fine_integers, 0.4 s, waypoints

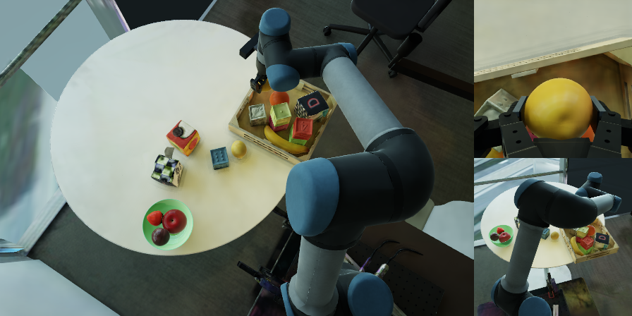R 535 -445 101, 0 0 -100, -19 -98 0, 55. Camera 351 57 983, 14 -24 -96, -86 -51 1
53468,-44529,10144,31255,-2999,-24,5481

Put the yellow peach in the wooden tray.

53467,-44519,8420,31250,-3018,-21,1504
